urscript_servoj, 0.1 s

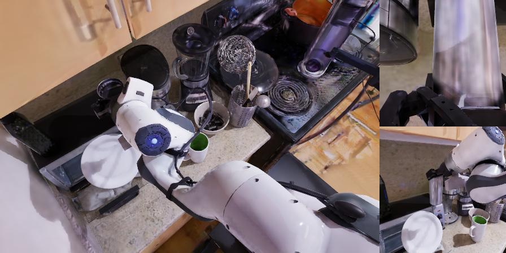R joints -74 -28 85 -126 -6 177 40, 681 173 390, 84 -14 -52, 18 98 2, 78. Camera 202 303 1006, 33 -32 -89, -70 -72 0
servoj([-1.2862, -0.4952, 1.4764, -2.1979, -0.1133, 3.0942, 0.7016])
rq_move(29)

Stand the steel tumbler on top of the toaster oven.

servoj([-1.5553, -0.4664, 1.7085, -2.0431, -0.1434, 3.0942, 0.6567])
rq_move(146)
